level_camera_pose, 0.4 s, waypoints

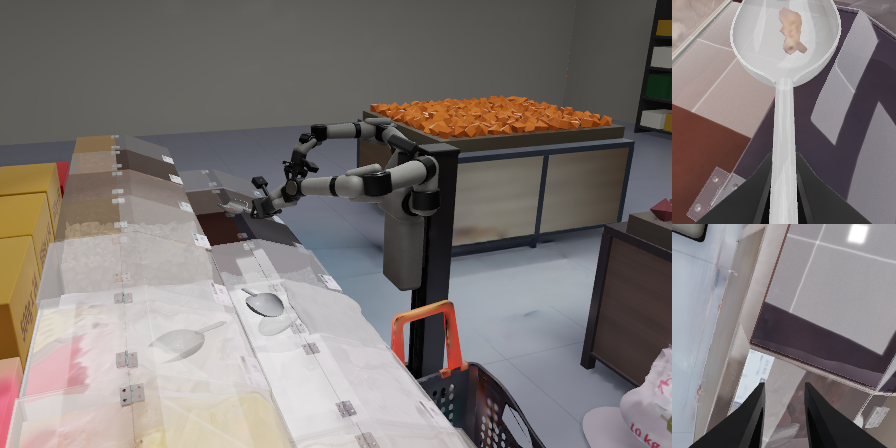R -171 657 2239, -22 95 -24, -71 -32 -62, 25. L -289 687 1974, -62 57 54, 70 9 71, 12. Base. Camera 778, 0 34 94, 100 0 0
R457664810478595476429468438025 L428672744438557554570509571012 B500500500

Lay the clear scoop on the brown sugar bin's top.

R457664810478595477429468438026 L411673737441557557574509567000
